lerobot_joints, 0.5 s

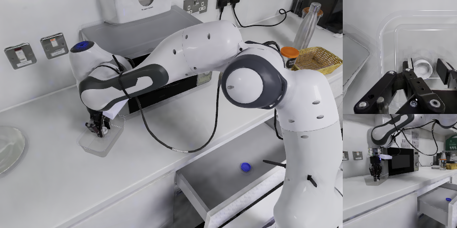R joints -2 36 35 -90 -20 117 2, 611 310 17, -3 0 -100, -59 81 2, 42. Camera -54 444 741, 59 -38 -71, -53 -85 0
{"j1.pos": -1.7, "j2.pos": 35.6, "j3.pos": 35.3, "j4.pos": -89.6, "j5.pos": -20.3, "j6.pos": 117.4, "j7.pos": 2.0, "grip.pos": 48}

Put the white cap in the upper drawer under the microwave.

{"j1.pos": -1.3, "j2.pos": 36.5, "j3.pos": 35.1, "j4.pos": -89.5, "j5.pos": -22.1, "j6.pos": 119.0, "j7.pos": 3.7, "grip.pos": 0}
